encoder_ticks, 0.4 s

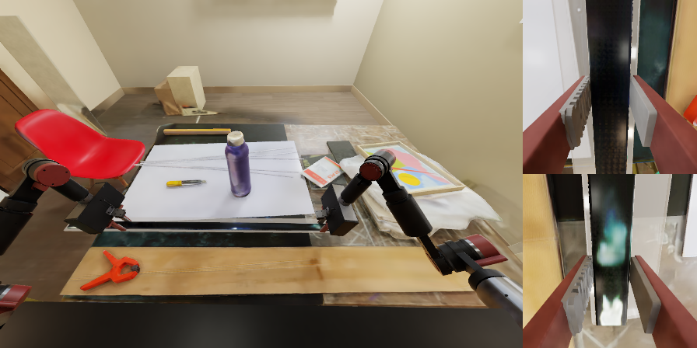R joints 146 -72 -124 -86 55 117 -48, 419 -220 56, 0 17 -99, 100 0 0, 27. L joints -104 -49 98 -109 -55 109 66, 414 506 56, 0 -17 -99, -100 0 0, 27. Torso joints 492. Base. Head 0 47. Camera 109 0 659, 68 1 -73, 1 -100 0
3706,1227,634,1069,2676,3381,1503,27,862,1485,3165,803,1417,3292,2799,27,492,0,0,2048,2048,2582

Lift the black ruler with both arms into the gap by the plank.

3687,1222,646,1078,2655,3372,1466,21,919,1489,3134,762,1420,3286,2780,21,492,0,0,2048,2048,2580
